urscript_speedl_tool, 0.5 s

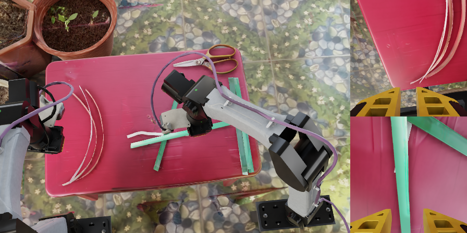R 58 954 274, -1 100 1, -22 -1 97, 26. L -317 881 197, 0 100 0, 99 0 -10, 11. Camera 1013, 0 95 30, 100 0 0

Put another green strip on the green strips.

speedl(in_tool([0.000, 0.000, 0.001, 0.00, 0.00, 0.00]), a=5) # right
rq_move(181) # right
speedl(in_tool([0.000, 0.000, 0.000, 0.00, 0.00, 0.00]), a=5) # left
rq_move(227) # left
